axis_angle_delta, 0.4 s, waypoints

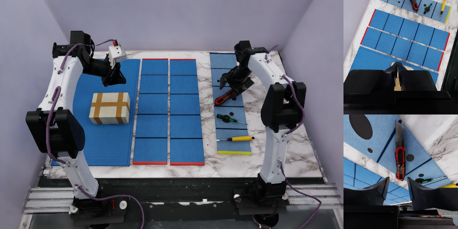R 458 -251 70, 16 1 -99, -81 -57 -13, 55. L 434 201 215, 23 -78 -59, -96 -28 1, 0. Camera -94 40 851, 49 -3 -87, -6 -100 0

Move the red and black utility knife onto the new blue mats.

right position: 0.1 -0.1 -3.6; rotation: 0.32 0.74 -0.60 1.7; gripper: 4.8
left position: 0.0 0.0 0.0; rotation: -0.37 0.89 -0.25 0.1
